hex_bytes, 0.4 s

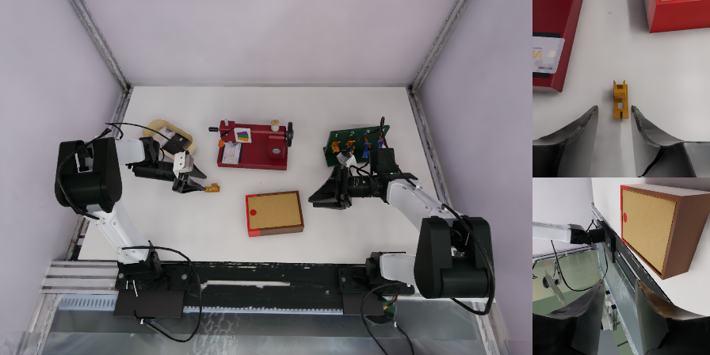R 129 738 336, -91 38 17, 39 92 4, 30. L -215 823 439, 92 40 4, 2 6 -100, 33. Camera 874, -1 88 48, 100 1 0

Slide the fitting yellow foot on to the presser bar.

800800800800800800A178038047FA7F67F97F895D
